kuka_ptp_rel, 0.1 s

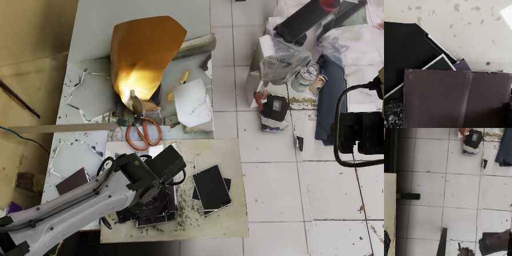R joints -13 77 98 -85 -7 -11, 271 -348 305, 46 3 -89, 1 -100 -2, 94. L joints -50 104 68 -56 -10 -109, 223 91 40, 11 14 -98, 85 -52 2, 78. Camera 74 -30 799, 40 -2 -92, -4 -100 0

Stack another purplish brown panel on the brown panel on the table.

L: PTP_REL {A1 2.00, A2 -2.18, A3 -1.60, A4 0.40, A5 0.25, A6 6.22}
L: GRIP(66.3)
